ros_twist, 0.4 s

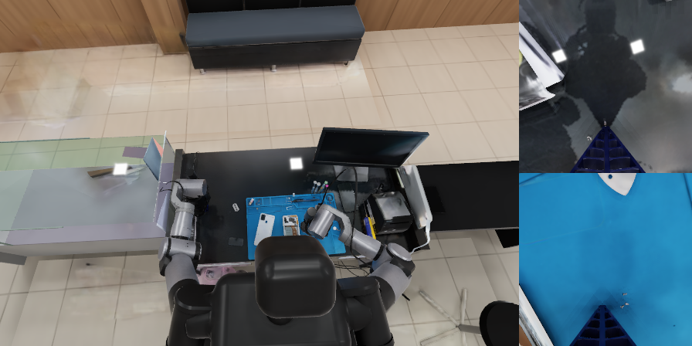R 299 -214 13, 14 -5 -99, -35 -94 0, 1. L 444 295 9, 0 0 -100, 94 -34 0, 1. Camera 30 36 1225, 45 -1 -89, -5 -100 -1

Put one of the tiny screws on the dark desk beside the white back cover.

right_twist: {linear: {x: -0.001, y: -0.003, z: 0.041}, angular: {x: 0.00, y: 0.00, z: 0.01}}
right_gripper: {position: 0.000}
left_twist: {linear: {x: -0.006, y: -0.012, z: 0.045}, angular: {x: 0.00, y: 0.00, z: -0.03}}
left_gripper: {position: 0.000}
